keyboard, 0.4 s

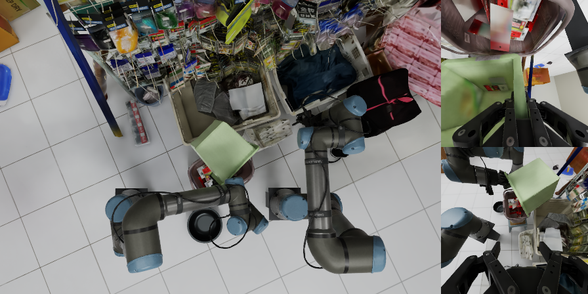R 326 1402 180, -48 85 -22, -39 2 92, 88. L -26 1528 12, -64 40 66, -74 -7 -67, 23. Camera 2106, 0 100 9, 100 0 0

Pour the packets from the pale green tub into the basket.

L> d6 f5 s5 i6 j6 x23
